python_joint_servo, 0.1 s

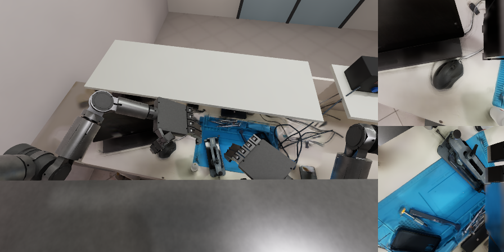R joints -48 71 94 96 -72 -117 -56, 171 -208 174, 7 -7 -99, -100 2 -7, 77, tips -106 -35 153, -146 -114 150, -125 -136 152, -51 -80 43, -35 -101 42. L joints -116 -89 -65 80 -58 -73 -113, 294 93 199, -5 50 -86, 71 -59 -38, 164, tips -105 7 160, -199 182 113, -177 206 114, -47 84 40, -29 104 39. Torso joints 36. Base. Camera 37 0 799, 47 0 -88, 0 -100 -1
right.servo_j([-0.841, 1.235, 1.648, 1.683, -1.257, -2.040, -0.983])
right.gripper.move(0.077)
right.move_thumb(-0.106, -0.035, 0.153)
right.move_index(-0.146, -0.114, 0.150)
right.move_middle(-0.125, -0.136, 0.152)
right.move_ring(-0.051, -0.080, 0.043)
right.move_little(-0.035, -0.101, 0.042)
left.servo_j([-2.029, -1.546, -1.140, 1.388, -1.021, -1.276, -1.971])
left.gripper.move(0.164)
left.move_thumb(-0.105, 0.007, 0.160)
left.move_index(-0.199, 0.182, 0.113)
left.move_middle(-0.177, 0.206, 0.114)
left.move_ring(-0.047, 0.084, 0.040)
left.move_little(-0.029, 0.104, 0.039)
torso.move(0.036)
base.move(0.000, 0.000, 0.000)

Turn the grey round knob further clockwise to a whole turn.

right.servo_j([-0.900, 1.219, 1.726, 1.571, -1.203, -2.031, -0.862])
right.gripper.move(0.080)
right.move_thumb(-0.105, -0.034, 0.154)
right.move_index(-0.149, -0.117, 0.150)
right.move_middle(-0.128, -0.139, 0.151)
left.gripper.move(0.162)
left.move_index(-0.199, 0.181, 0.113)
left.move_middle(-0.177, 0.205, 0.113)
left.move_ring(-0.047, 0.084, 0.039)
